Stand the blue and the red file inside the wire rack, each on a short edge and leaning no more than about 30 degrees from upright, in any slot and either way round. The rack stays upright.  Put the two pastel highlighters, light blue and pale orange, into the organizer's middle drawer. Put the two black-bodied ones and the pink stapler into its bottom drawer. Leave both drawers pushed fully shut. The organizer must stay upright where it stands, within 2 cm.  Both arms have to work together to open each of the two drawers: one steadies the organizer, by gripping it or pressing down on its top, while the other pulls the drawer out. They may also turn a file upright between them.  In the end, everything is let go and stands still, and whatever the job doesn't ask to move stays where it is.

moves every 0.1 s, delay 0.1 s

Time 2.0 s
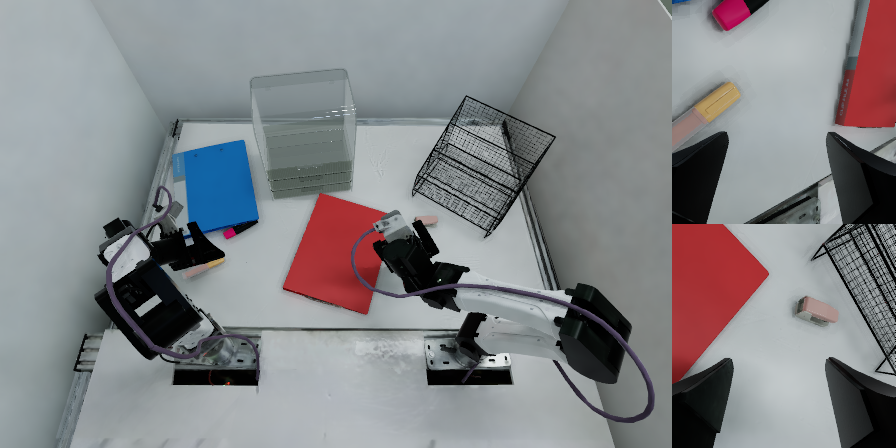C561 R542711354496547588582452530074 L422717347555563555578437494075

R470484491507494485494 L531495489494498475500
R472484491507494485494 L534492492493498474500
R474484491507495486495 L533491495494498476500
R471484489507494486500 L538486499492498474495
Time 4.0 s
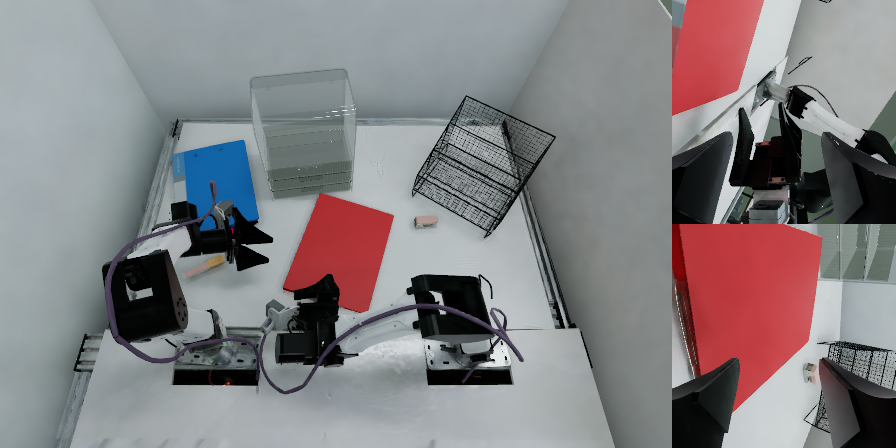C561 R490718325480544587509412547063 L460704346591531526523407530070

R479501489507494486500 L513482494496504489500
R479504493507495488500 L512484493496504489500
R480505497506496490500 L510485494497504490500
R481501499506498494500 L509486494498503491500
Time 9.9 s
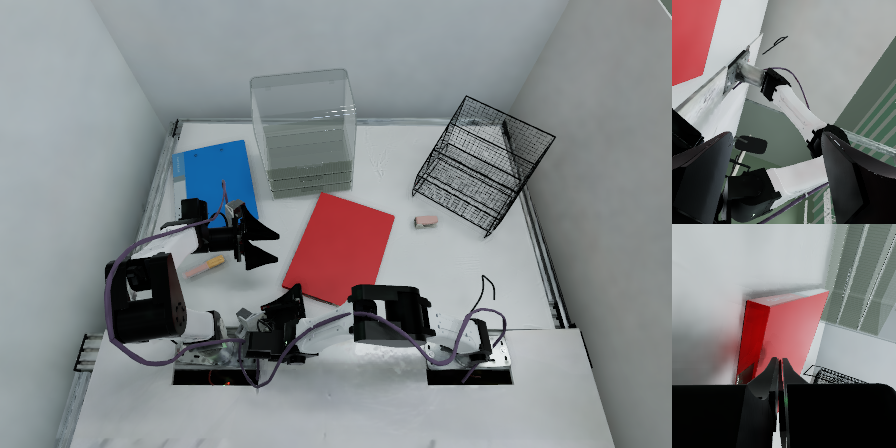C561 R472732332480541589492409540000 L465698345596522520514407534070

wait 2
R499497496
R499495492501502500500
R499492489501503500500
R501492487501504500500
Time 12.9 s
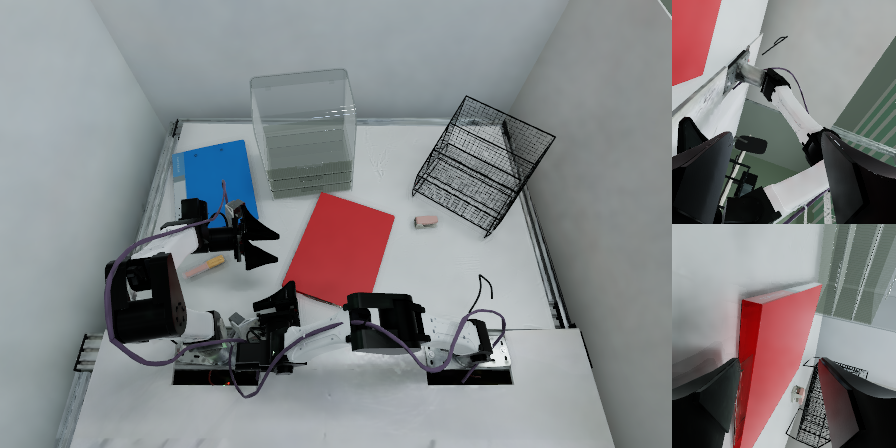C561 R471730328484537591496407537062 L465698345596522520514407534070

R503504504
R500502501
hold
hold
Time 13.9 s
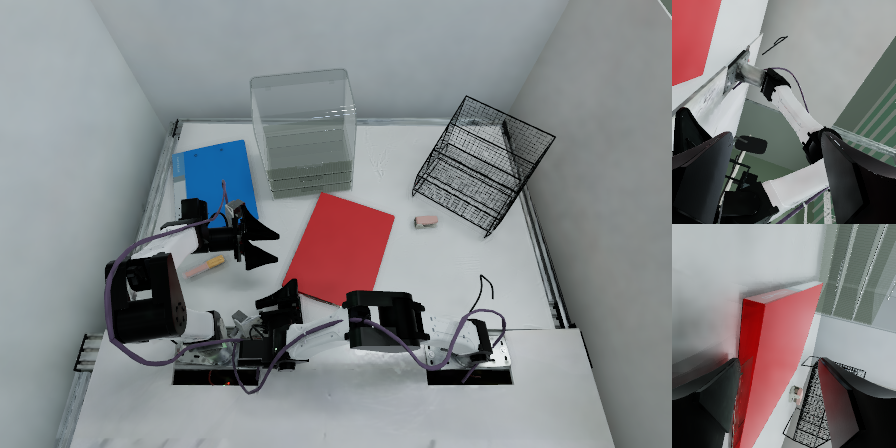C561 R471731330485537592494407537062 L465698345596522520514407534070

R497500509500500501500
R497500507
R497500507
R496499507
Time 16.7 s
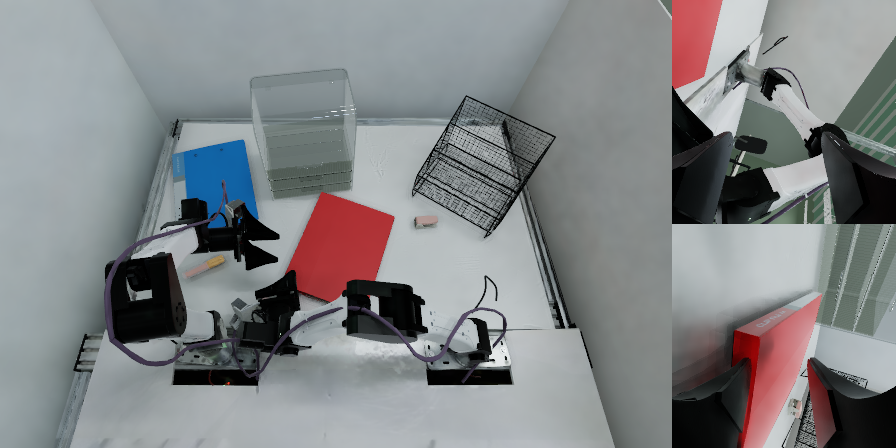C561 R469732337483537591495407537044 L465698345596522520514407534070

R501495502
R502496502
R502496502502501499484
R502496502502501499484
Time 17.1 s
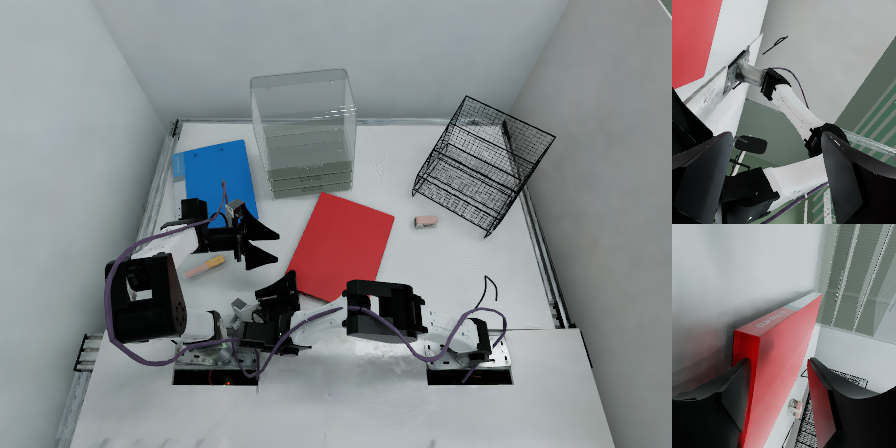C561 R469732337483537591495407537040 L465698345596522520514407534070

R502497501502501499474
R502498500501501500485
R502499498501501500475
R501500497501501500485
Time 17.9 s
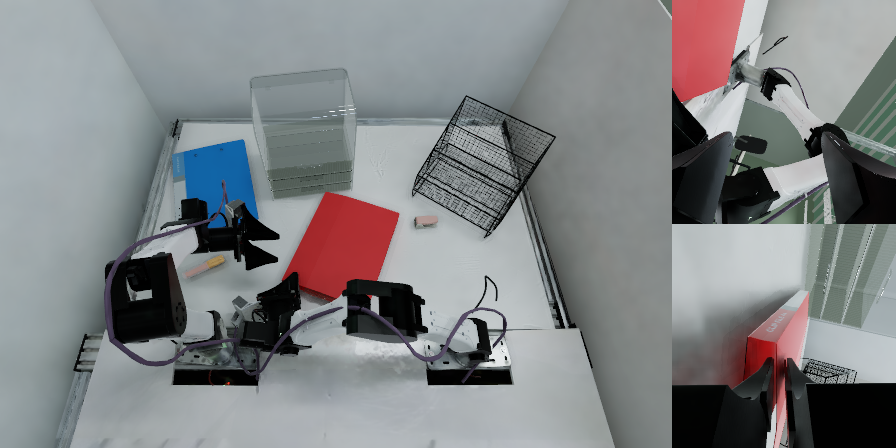C561 R471729339486532594495405531007 L465698345596522520514407534070

R496509494495498501494
R496509494495498501494
R496509495495498502494
R496509496495498502494
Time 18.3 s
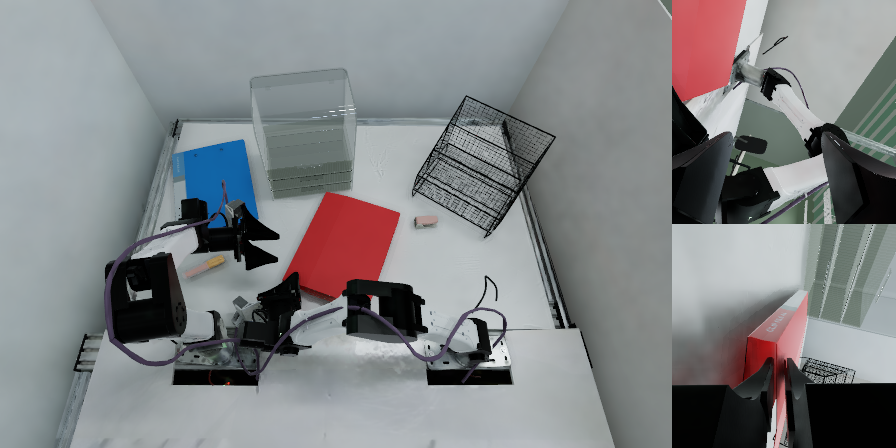C561 R471729339487532594493405531007 L465698345596522520514407534070

R496508497495499503494
R496507497496499503494
R496507497496499502494
R496507497496499502494
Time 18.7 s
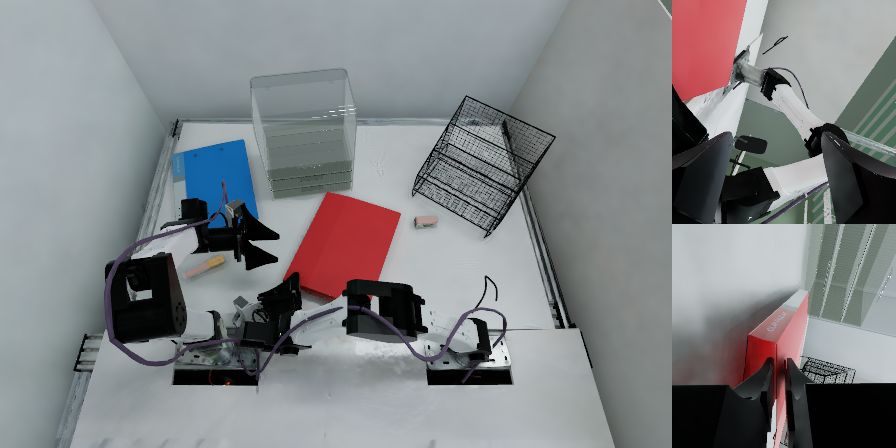C561 R471729338487532594494405531007 L465698345596522520514407534070

R496507497496498502494
R496507497496498502494
R496507498496498502494
R496506498497498502494
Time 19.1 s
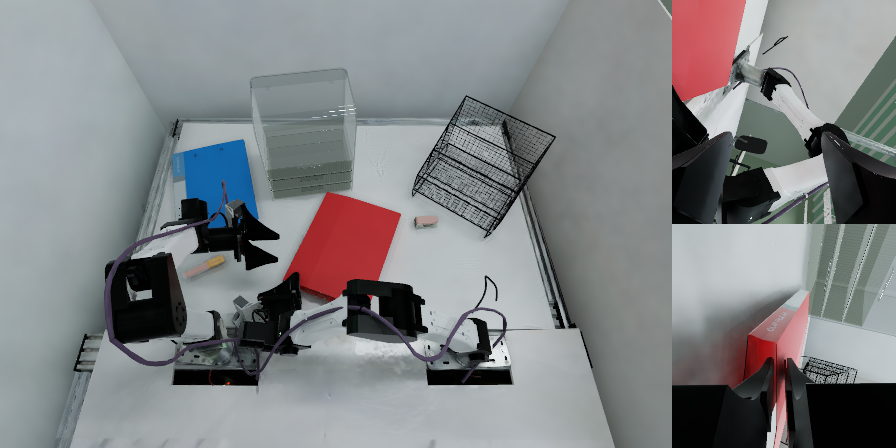C561 R471730338487533594495405532007 L465698345596522520514407534070

R496505498497498501494
R497504498
R497504499
R498502499
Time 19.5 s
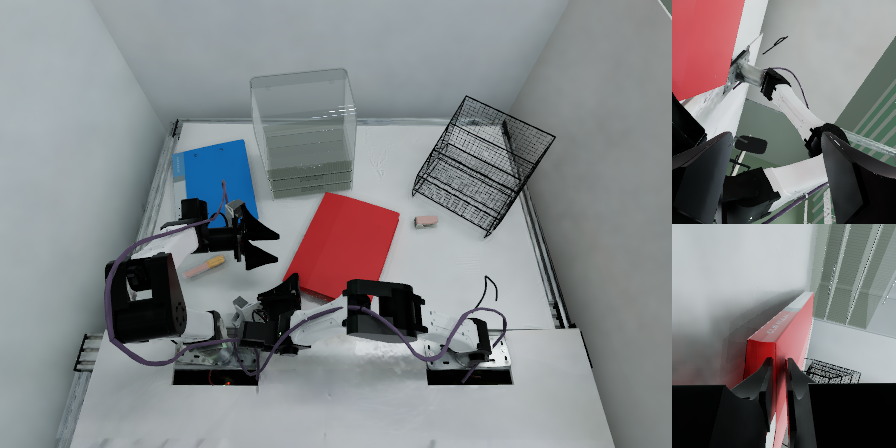C561 R471730338486534593495406534008 L465698345596522520514407534070

R499502499
hold
hold
hold
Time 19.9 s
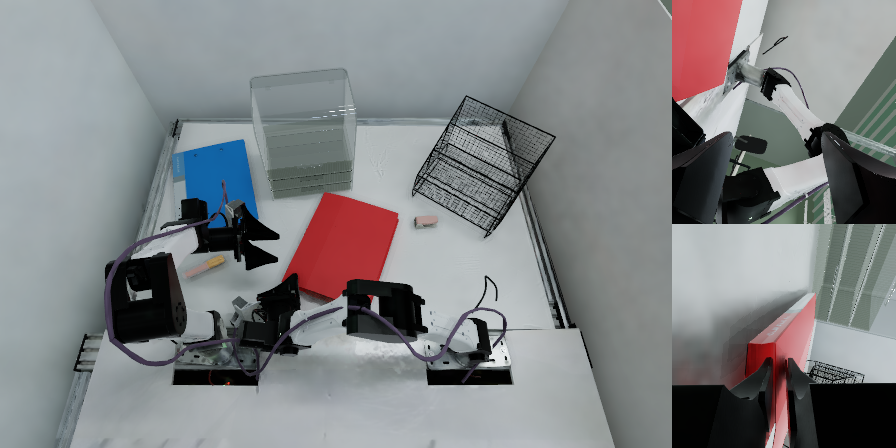C561 R470731338485535593496406535009 L465698345596522520514407534070

hold
hold
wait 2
R504494494501499501492
R508488488501498503492
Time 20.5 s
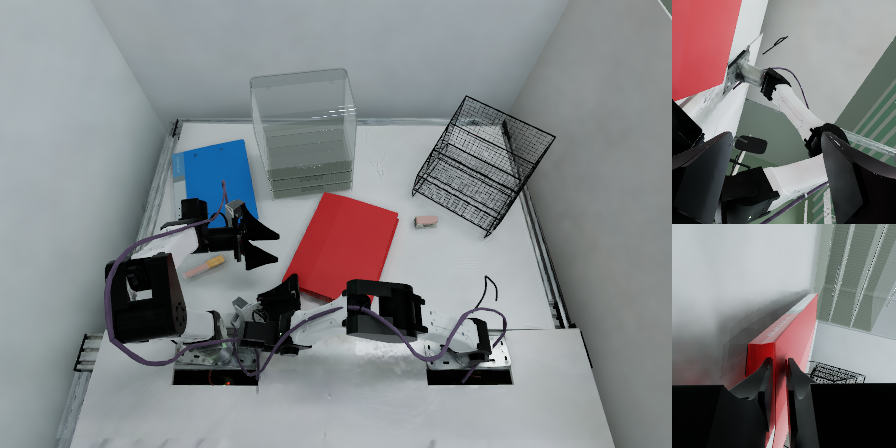C561 R470731338485535592496406535009 L465698345596522520514407534070

R513480483501497505492
R513468480502496508492
R513457480502496513491 L501501500
R515451481504496516491 L501502500
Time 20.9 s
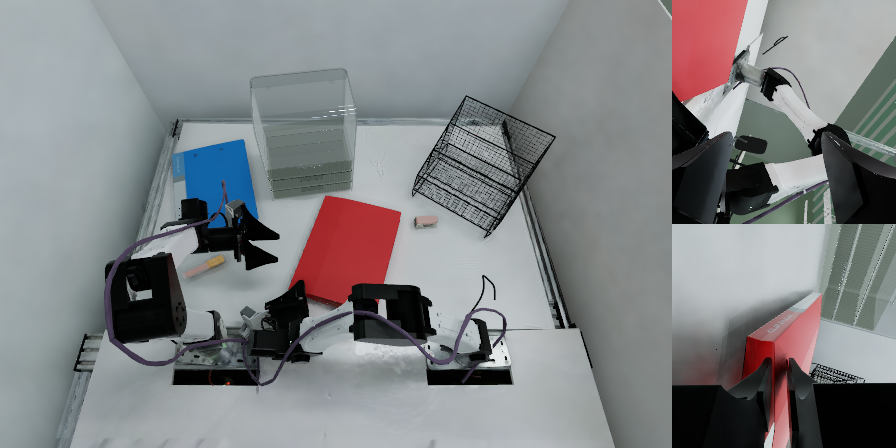C561 R476731332479538590493408538010 L465698345596522520514407534070

R519446484506496517491 L504505501
R522443486507497518491 L507508501
R524441491509498517492 L511512503501501500500
R524439495510499516492 L513514505
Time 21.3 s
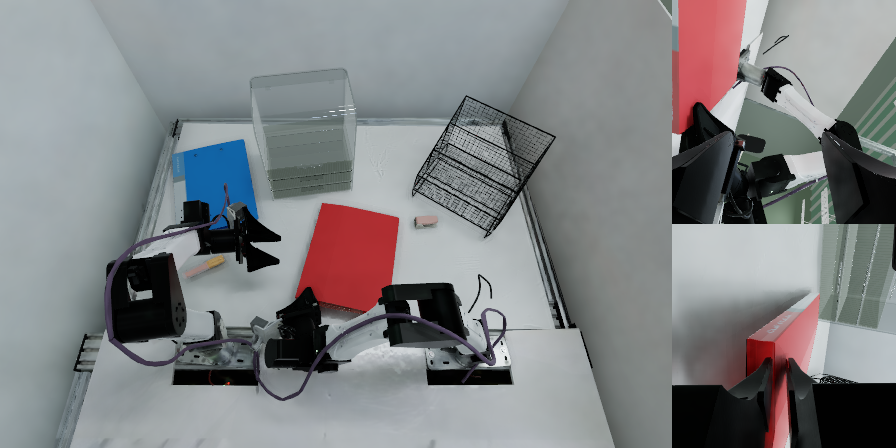C561 R481723325464539585502410543009 L467701343596521518513408537070

R523442499512501514492 L514516509504501501500
R522446501512502512493 L514518511504500501500
R520453503512504510494 L514518513504500502500
R518459505511506508495 L513515513504499502500
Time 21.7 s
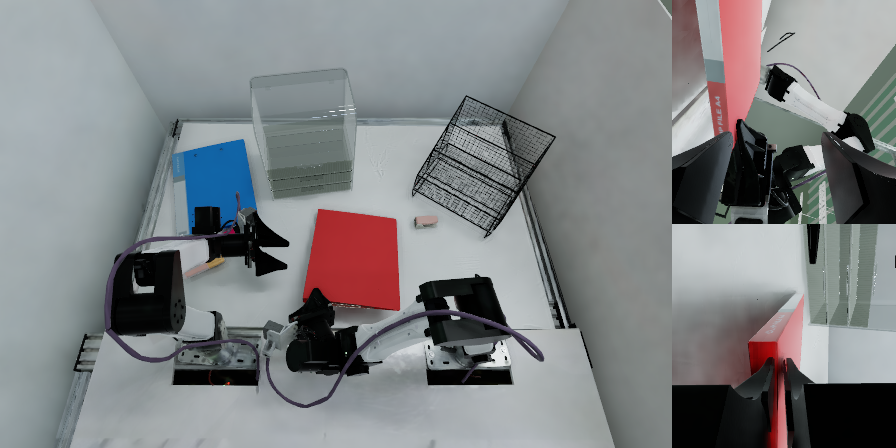C561 R486714322454534582508410542005 L471707343597521515514408538070

R516463506510507507500 L511511513505499502500
R514467507510509506500 L509509512505498501500
R514471507510509505497 L508507511505498501500
R513472507510509504497 L507507510505498501500
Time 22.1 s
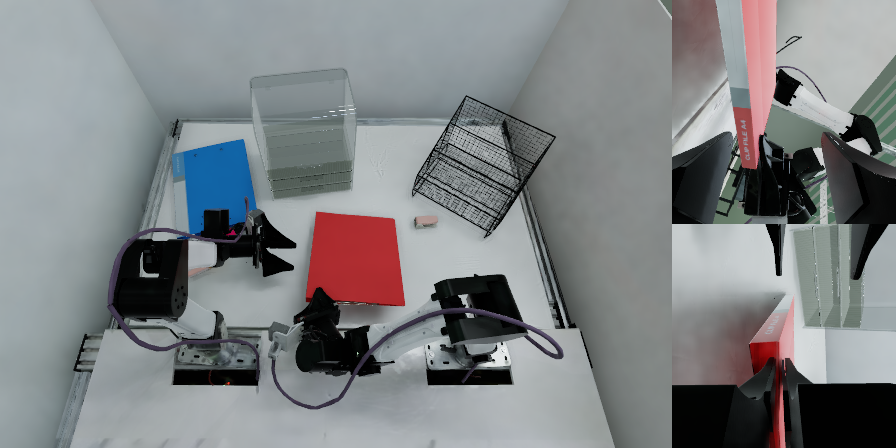C561 R487711322451532581510410542004 L474711344597521514514408537070

R514473508509510504497 L507506509505499501500
R514472508509510504497 L506506509505499501500
R514472508509510505497 L506506508504499501500
R514473508509510504498 L505503507504498501500
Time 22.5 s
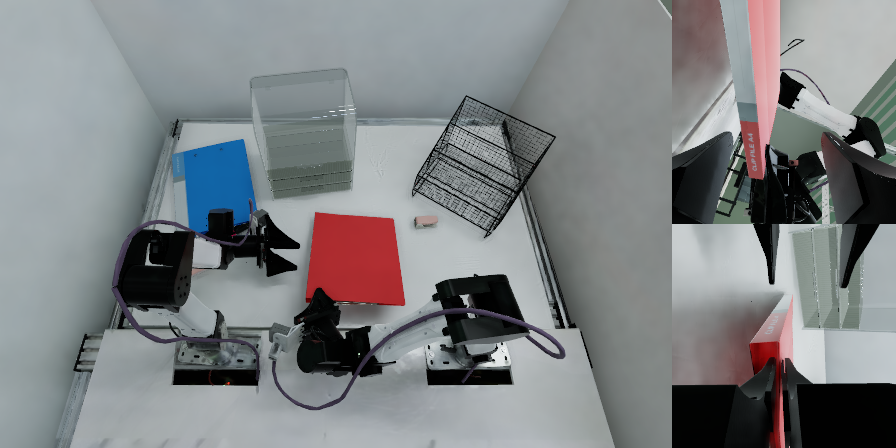C561 R487711321451532581510410541004 L476713345597521514515408536070

R514474508509510504498 L503501506504498501500
R514475509509510504498 L502499506504498501500
R513476508509510503498 L501499506504498501500
R513480509508510503498 L501500505503499501500
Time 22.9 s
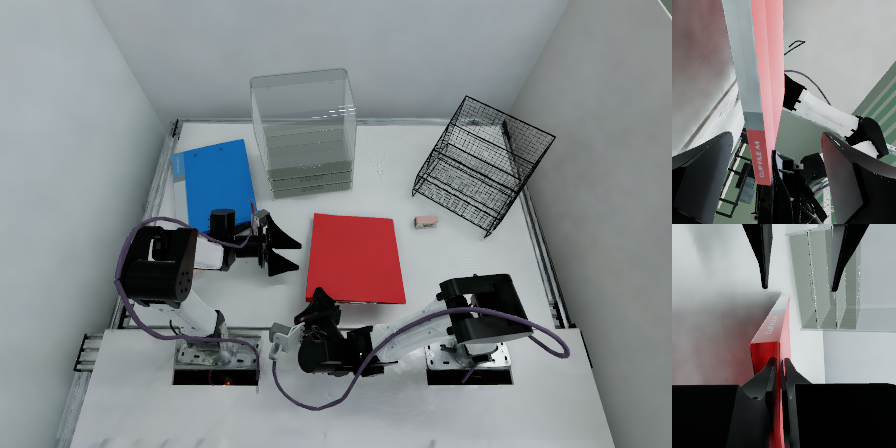C561 R487709321450530581511410541003 L476713346597521515514408535070

R513485509508510502499 L501500504503499501500
R513487509508510501499 L501500504
R513488509507510501499 L501500503
R512490508507509500499 L500500502
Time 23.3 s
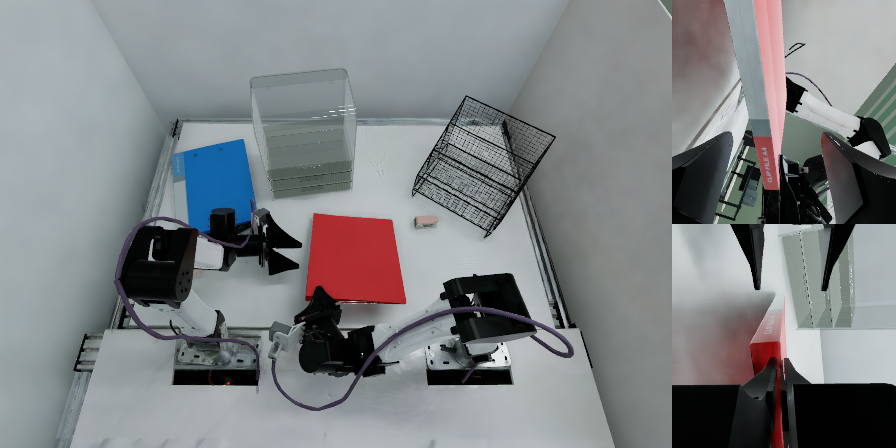C561 R487707321451528582514409539002 L477713346597521516515407533070

R511492507506508500499
R509493506505506499499
R507495505504505499499
R505496504502503499499
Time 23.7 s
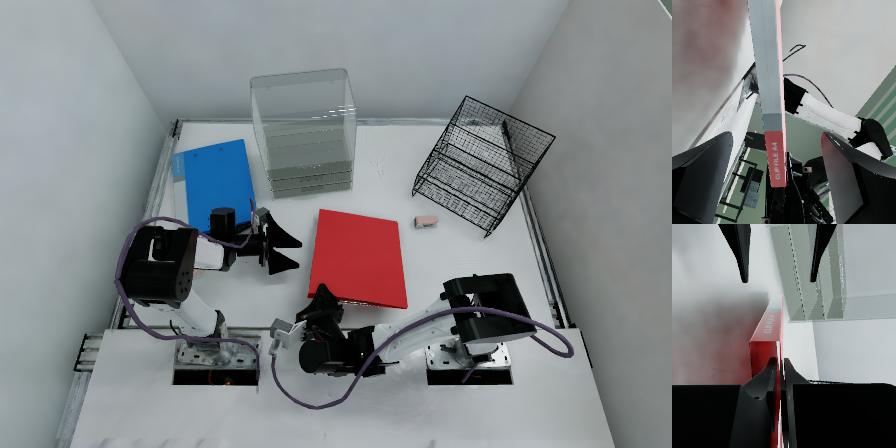C561 R489705323455525586516408535002 L477713347596521516515407533070

R503498502
hold
hold
hold
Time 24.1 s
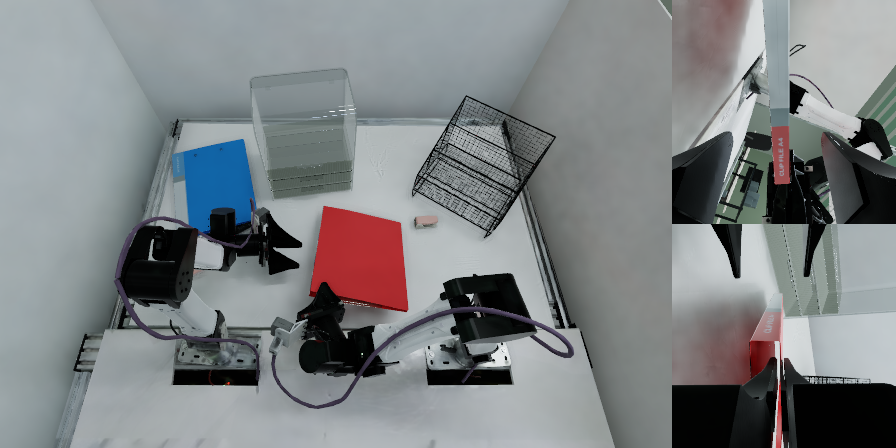C561 R490705323456524587516407533002 L477713347596521516515407533070

hold
hold
hold
R498499500
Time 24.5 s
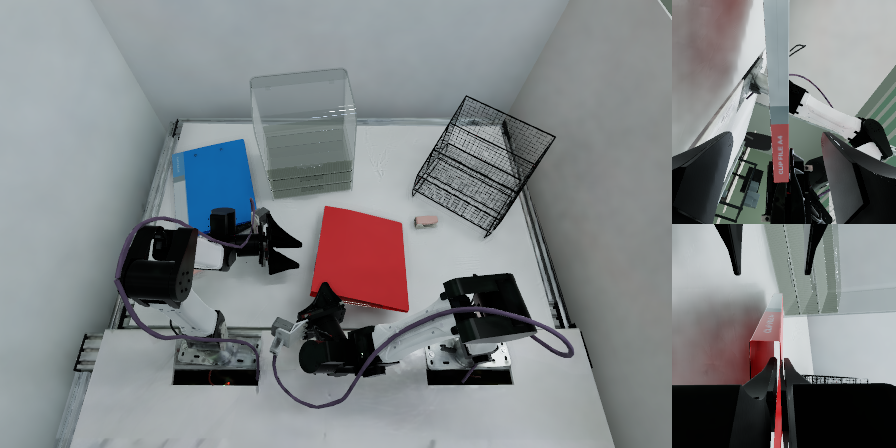C561 R491705323457524587515407533002 L477713347596521516515407533070

R498499500
R498499500
R497499500 L512502501500501500500
R497499500 L524504502500503499500
R498499499 L536506503501503499495
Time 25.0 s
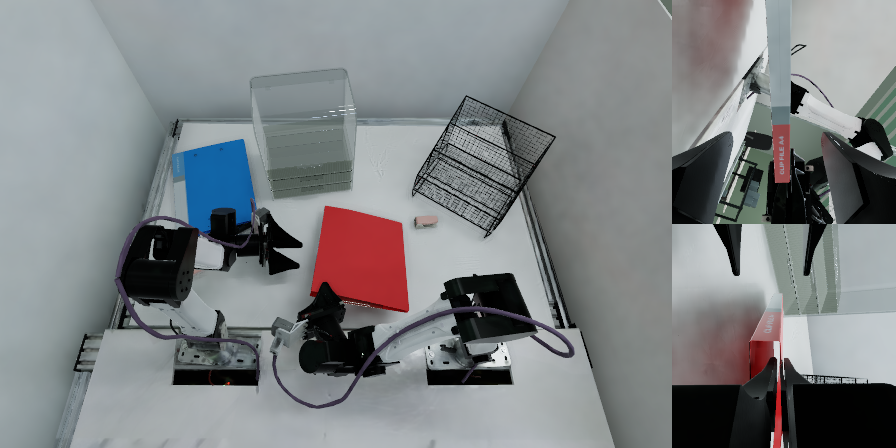C561 R490705323457524587515407533002 L479715346597521514516407534070

R498500499 L538504506502502499495
L527499510504499499500
L523495513505496498493
L521494515505496498494
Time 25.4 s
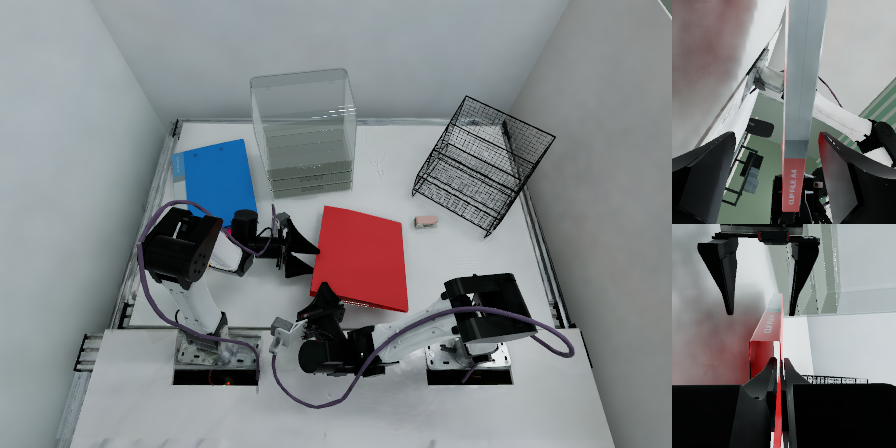C561 R490704323457524587515407533002 L488718345597522508518408535064

L523496513504496498495
L520496511504497499500
L516495511504496498495
L513494510504496498495
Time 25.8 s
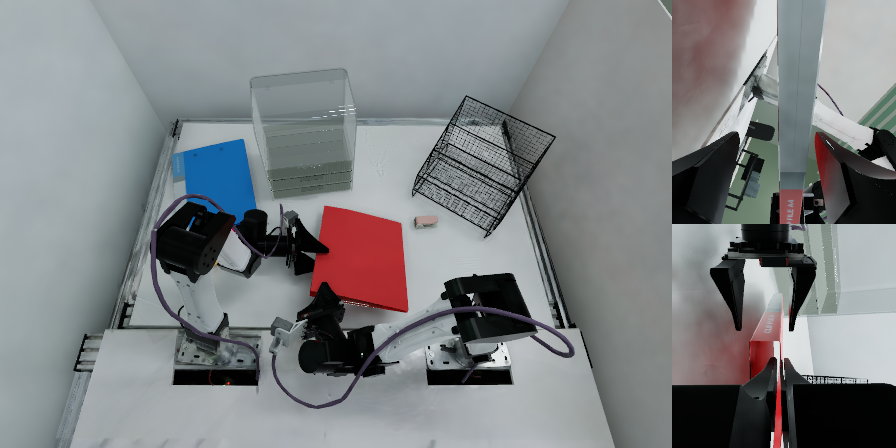C561 R490704323456524587515407533002 L494719346597522509518408534059

L512495509503497498500
L512495508503497499500
L512495508503498499500
L510495507503498499500
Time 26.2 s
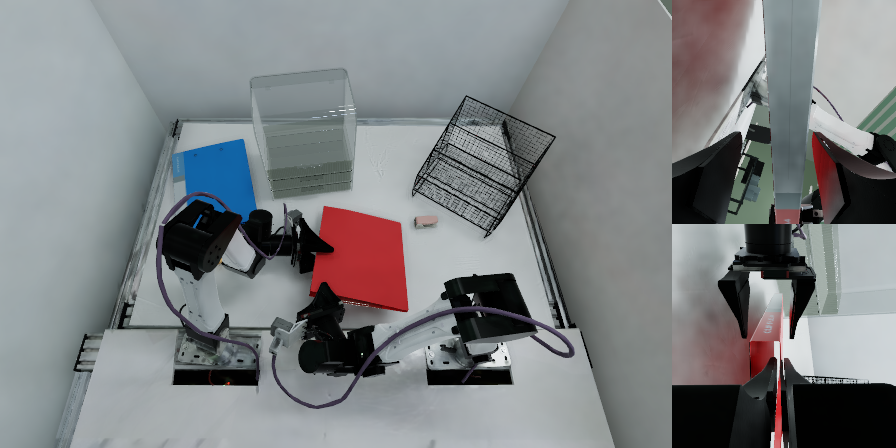C561 R490705323456524587515407534002 L497719347597522510517407534055

L509496506502498498500
L506496506502498498500
L505495505502498498500
L504493505503498498460
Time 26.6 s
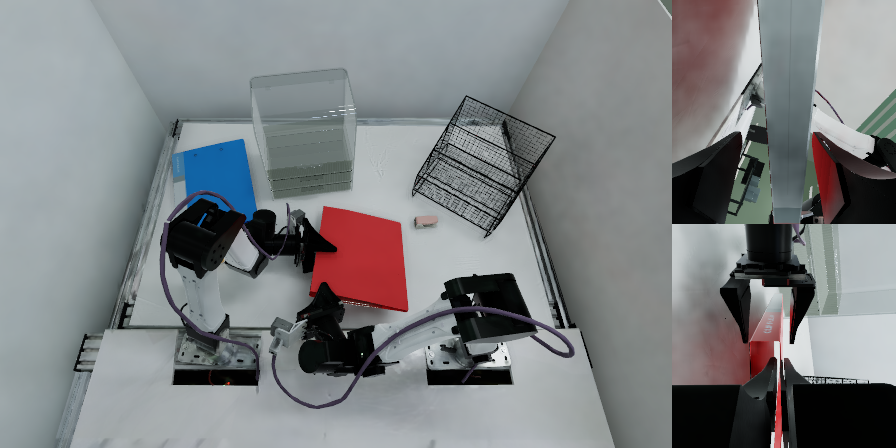C561 R490705323456524587515407534002 L498720348597522510517408534055

L504493505503498498460
L504493504503498498469
L503497502502498500493
L502497502503499500494
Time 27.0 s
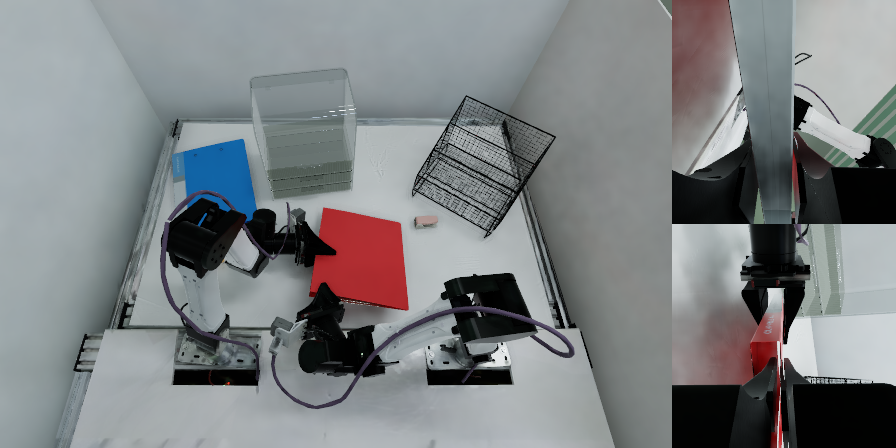C561 R490705323456524586517408535002 L499718349597521511516407535019

L502498501503499500494
L502498501503499500504
L502498501
hold
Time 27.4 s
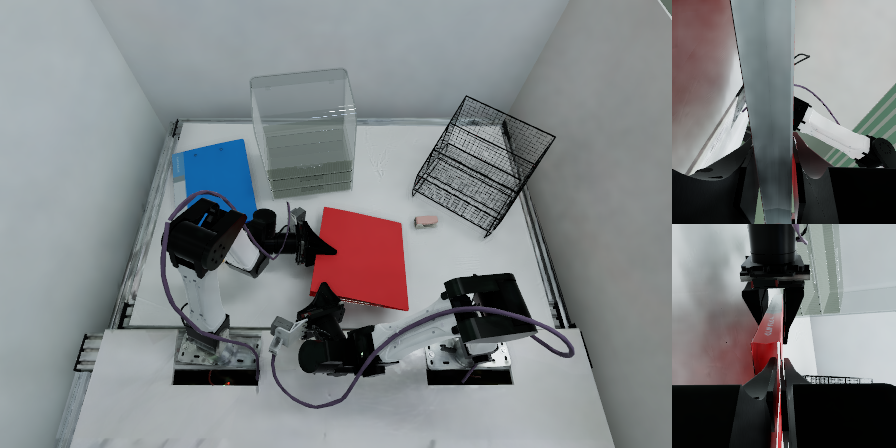C561 R490705323456524587517408534002 L499718349597520511515407534018

hold
hold
hold
hold
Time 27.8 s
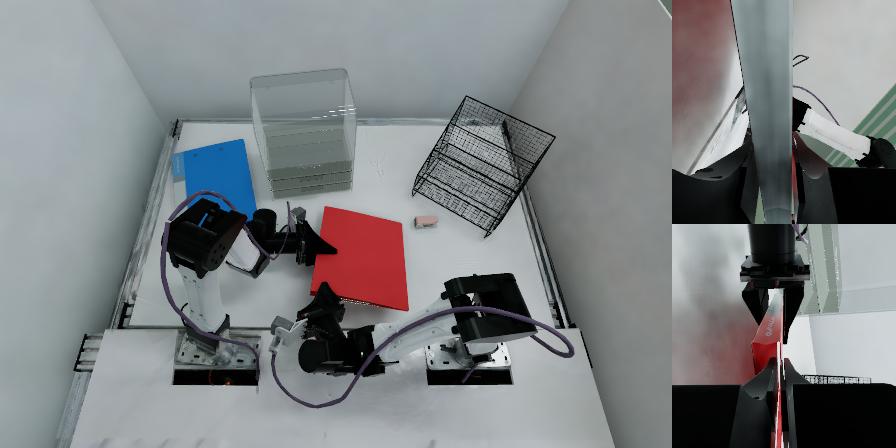C561 R490705323457524587517407534002 L499718349597520512515407533018

hold
L499501498
L499501498
L499502498
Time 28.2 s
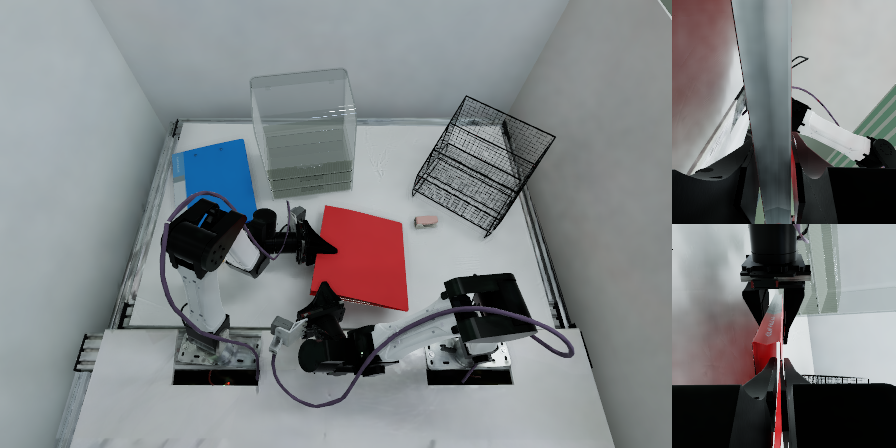C561 R490704323457524587516407533002 L500718349597520513515407532018

L499502498
L499502498
L499502498
R499501499500500500514 L499502498
R499501500500500500508 L499502498
R500501500500500501506 L499501498
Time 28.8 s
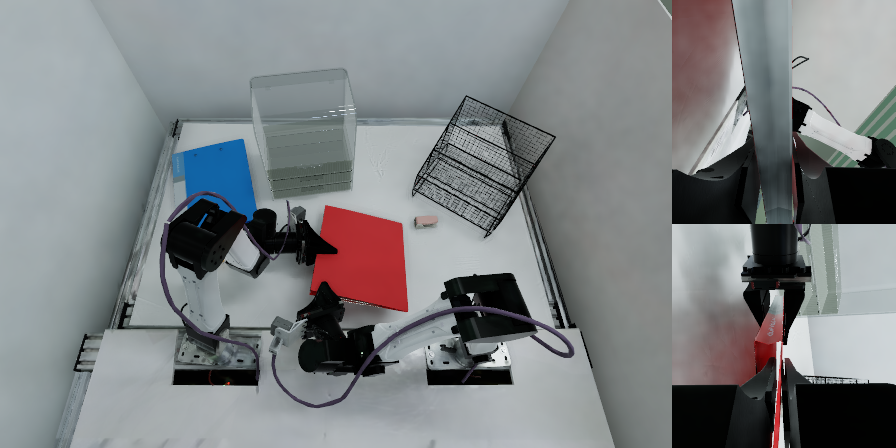C561 R490705323456525586514407534012 L500718349597521513516406530017

hold
R502500501500502503500
R502500501500503503500
R503500501500503502500
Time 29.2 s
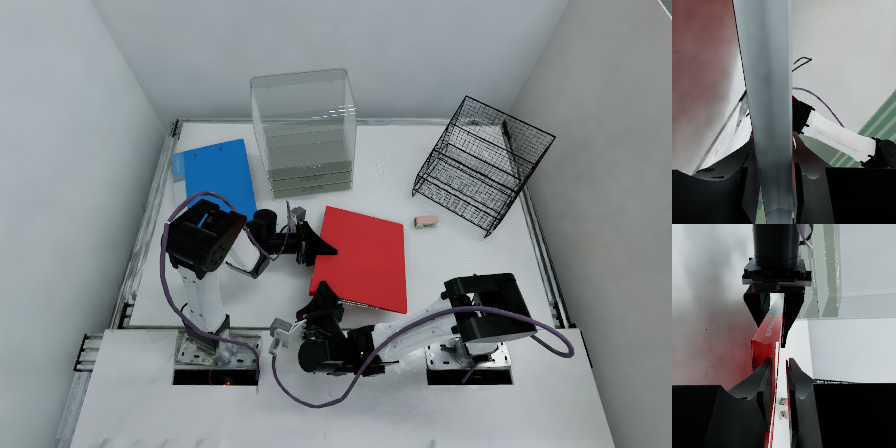C561 R490705323455525586514407534010 L500718349597521513516406531017

R504499498500503502500
R506498494501502502500
R510496486
R515494477
R519492471 L500498501
